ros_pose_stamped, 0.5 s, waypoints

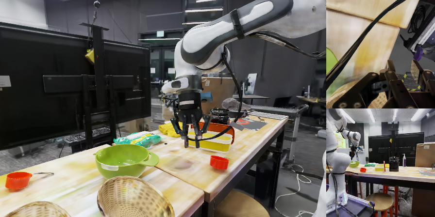R 339 212 147, -27 15 -95, -88 -45 18, 32. Camera -24 605 361, 78 -59 -18, -60 -80 1
pose: {position: {x: 0.3393, y: 0.2123, z: 0.1470}, orientation: {x: 0.836, y: -0.526, z: -0.156, w: 0.009}}
gripper: {position: 0.0318}

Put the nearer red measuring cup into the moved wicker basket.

pose: {position: {x: 0.3224, y: 0.0600, z: 0.1027}, orientation: {x: 0.719, y: -0.683, z: -0.117, w: -0.059}}
gripper: {position: 0.0315}
